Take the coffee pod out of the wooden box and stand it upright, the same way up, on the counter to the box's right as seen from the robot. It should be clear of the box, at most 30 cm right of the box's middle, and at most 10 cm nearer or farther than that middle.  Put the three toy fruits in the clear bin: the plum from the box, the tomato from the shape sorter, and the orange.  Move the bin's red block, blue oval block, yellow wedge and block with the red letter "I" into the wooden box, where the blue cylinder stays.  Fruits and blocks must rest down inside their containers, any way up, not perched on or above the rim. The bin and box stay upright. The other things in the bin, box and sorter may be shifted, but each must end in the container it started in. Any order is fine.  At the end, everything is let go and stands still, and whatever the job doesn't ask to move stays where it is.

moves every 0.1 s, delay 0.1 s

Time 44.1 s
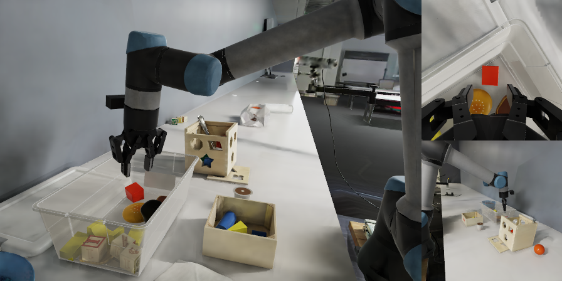C517 R462571405490599510571500570049

R496539505
R497529503
R499520502
R500514501
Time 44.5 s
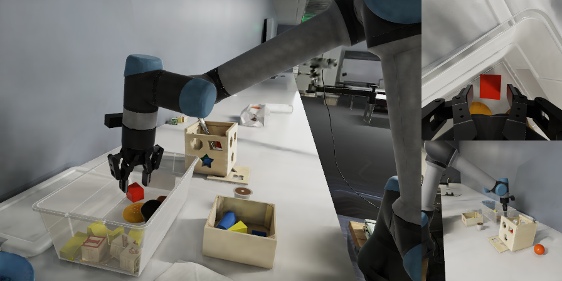C517 R460581407490599510571500570049

R500509500
R501506500
R501505499
R502504499
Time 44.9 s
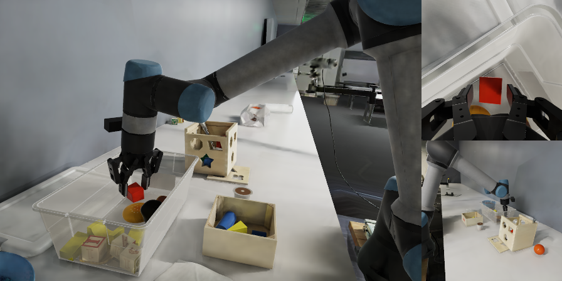C517 R460583407490599510571500570049

R502503499
R502502499
R501502499
hold
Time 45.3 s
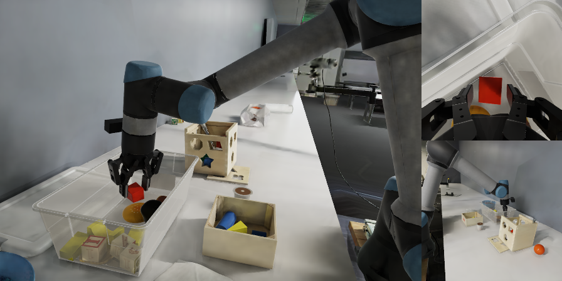C517 R460584407490599510571500570049

hold
hold
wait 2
R500499500500500500460
R500499500500500500460
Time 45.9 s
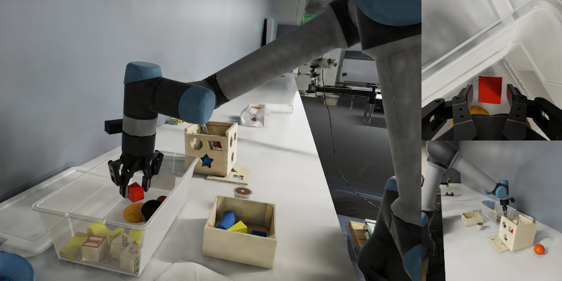C517 R460585407491599510571500571049

R500498500500500500460
R500498500
R500488500500500500465
R500479500499501500468
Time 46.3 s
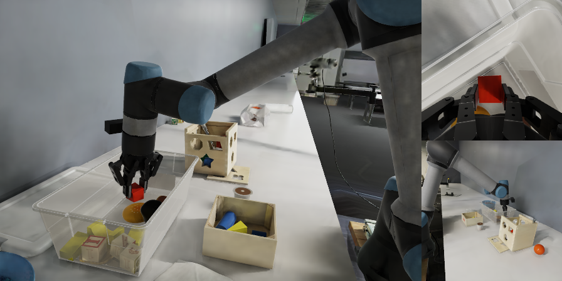C517 R460584407491599510571500571032

R507455496498506500469
R513434492497510499469
R528422481496516498490
R542416472495521497490
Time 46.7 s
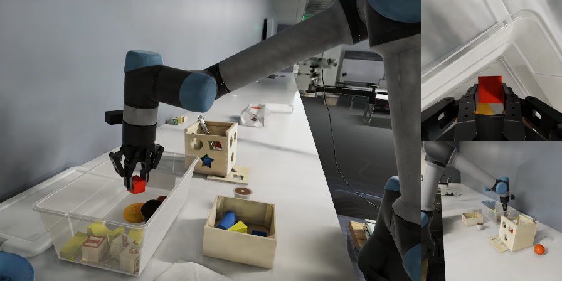C517 R461577406492599509573500568032

R558423460494526497490
R570432451493530496490
R579447444492533496490
R586460440491534495490
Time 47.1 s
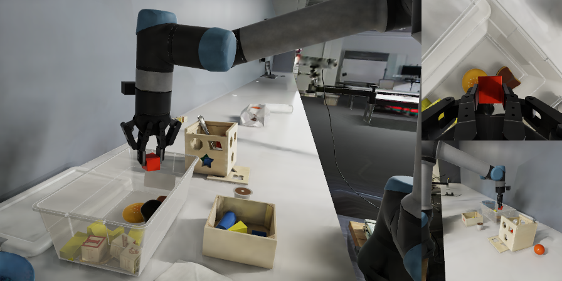C517 R473558398496600505585501552032

R590475437491535495490
R593486435491535495490
R594500435491533495490
R593511435492532495490
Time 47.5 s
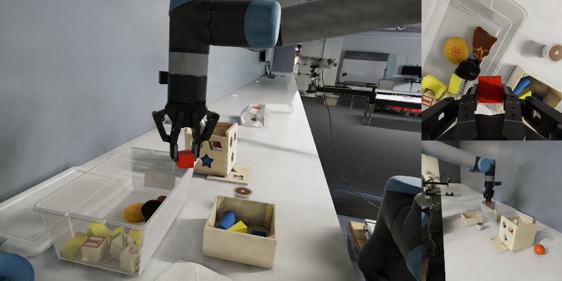C517 R494551383501600498597500525032

R586525441493528496490
R578536446494524496490
R559540460495518497490
R542541472497513498490
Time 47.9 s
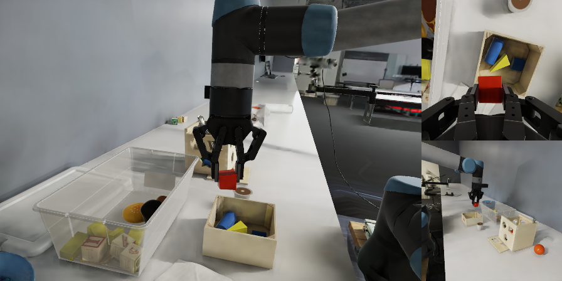C517 R515556368503600491600497502031

R526531483498508499490
R514520491499504500490
R507511495
R504505497
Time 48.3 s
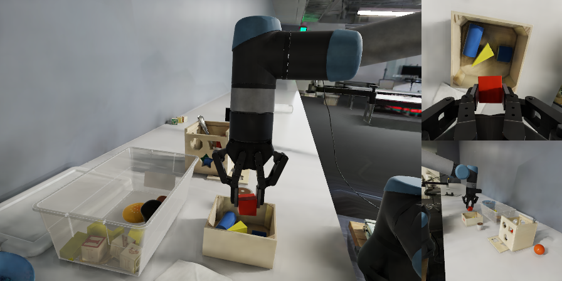C517 R522564363504599489600495493031

R502502498
hold
hold
hold
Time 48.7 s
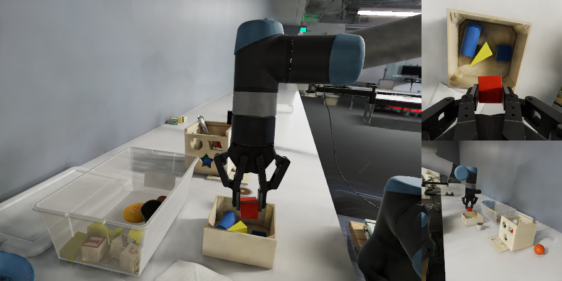C517 R523565363504599489600496493031

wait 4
R500510501
R500520501500501500490
R500535501
R501546501
R501546501
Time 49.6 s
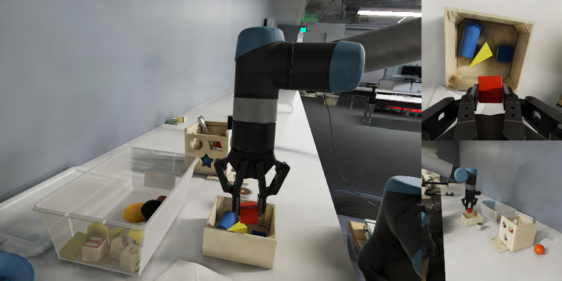C517 R523568363503599489600496493031

R502542501
R502533501
R502524501
R501517501
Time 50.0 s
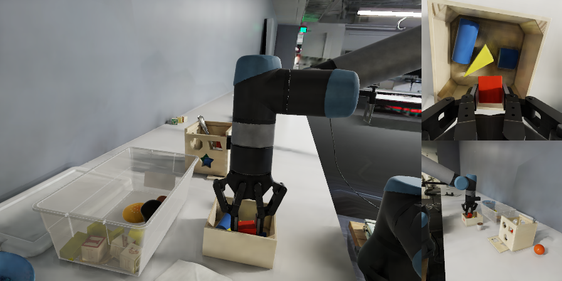C517 R523578363503599489600496493031

R501512501
R500508501
R500505501
R500504500500500499514
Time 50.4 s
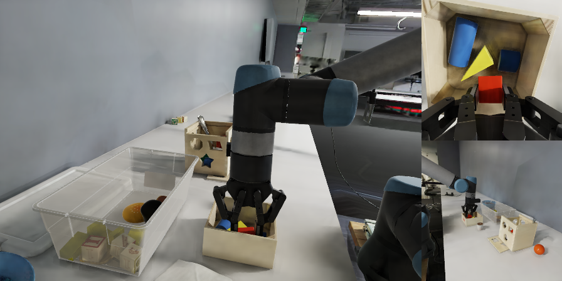C517 R524581363503599489600496492031

R500503500500500499510
R500502500500500499510
R500502501500500500510
R500501501500500500508
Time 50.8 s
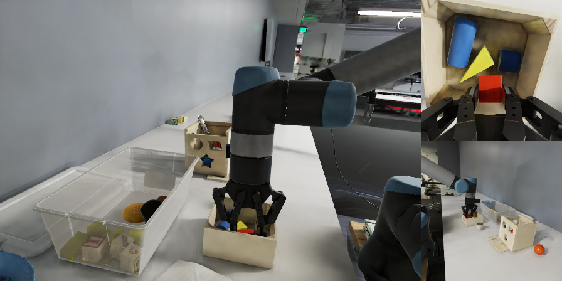C517 R524582363503599489600496492038

hold
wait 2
R500489500
R499479500
R493459500
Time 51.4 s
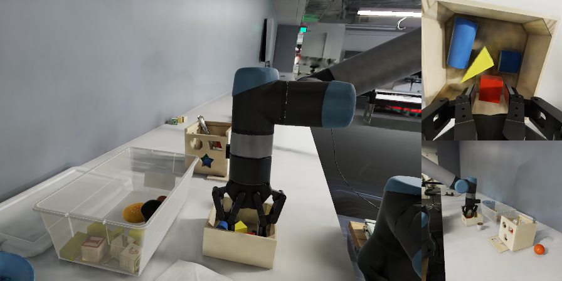C517 R524582363504599489600496492042

R486441500
R463434498502502501495
R442432496503503501495
R422439494504505501495
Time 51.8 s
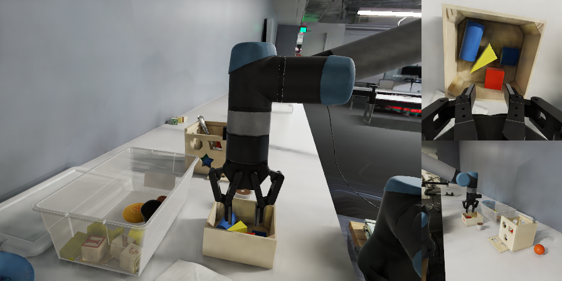C517 R520571363504599489600495492042

R408447491505506501490
R399457489505507501500
R394464486506507502500
R391472483506507502500
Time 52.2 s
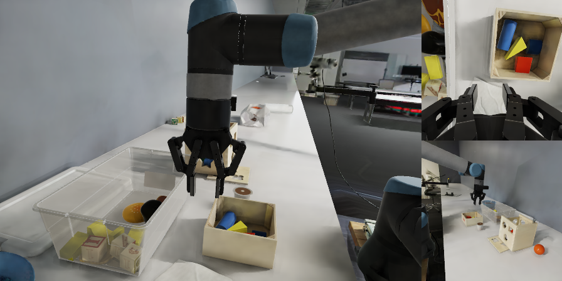C517 R500558362503600493599497487035

R390478480506507502504
R395488477505506501505
R400496474505505501505
R422508477503504501505
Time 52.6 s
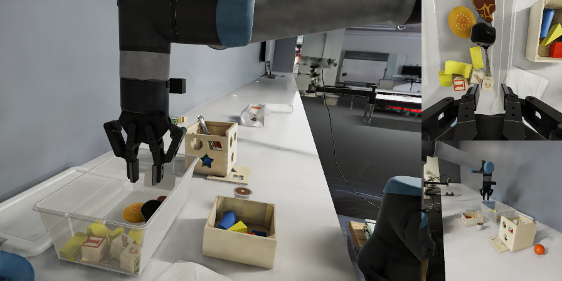C517 R474552358501600497598499482034

R442516480503503501500
R464516486
R480512491
R489507495
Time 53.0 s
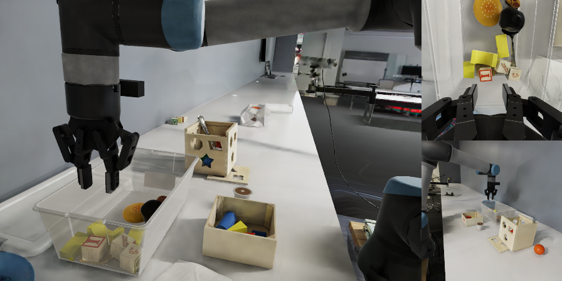C517 R458555353500600500598500479037

R495503497
R497500498
R498499498
R499499499
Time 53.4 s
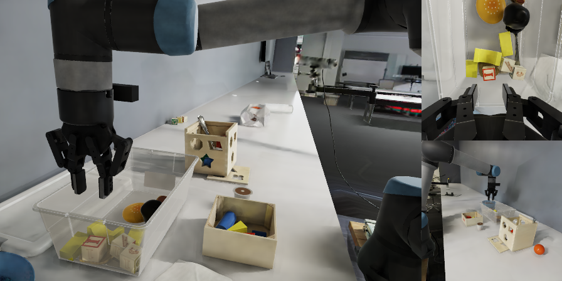C517 R457556353500600500598500478037

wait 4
R500509500
R499519499
R499538499
R500554499
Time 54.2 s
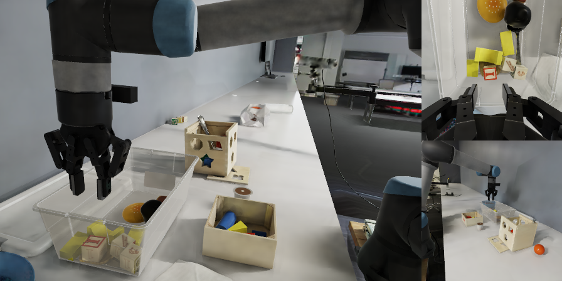C517 R456557352500600500598500478037

R501561500
R501563500
R502555500
R502545500
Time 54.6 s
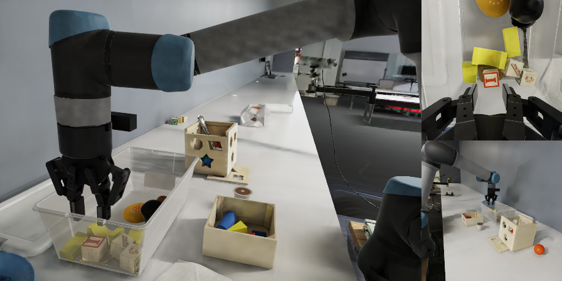C517 R456570352500600500598501478037

R502534500
R502525500
R502518500
R502513500
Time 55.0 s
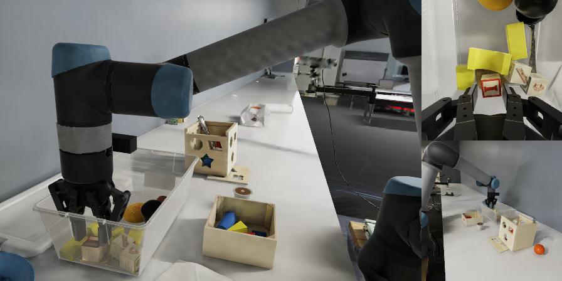C517 R456579352499600500598501478037

R502509500
R502506500
R502505500
R502504500
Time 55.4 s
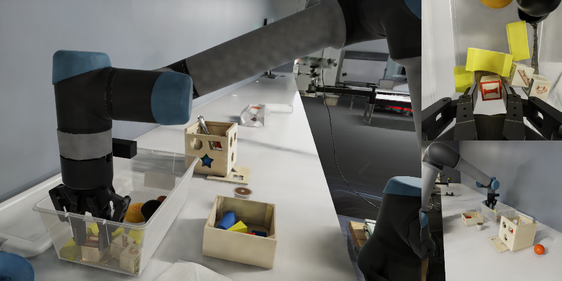C517 R456581352499600500598501478037

R502503500
R502502500
hold
hold
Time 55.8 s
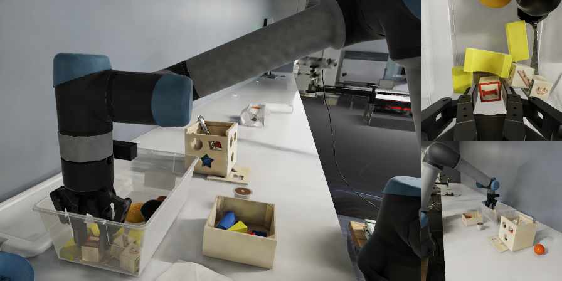C517 R456582352500600500598500478037

hold
hold
hold
hold
hold
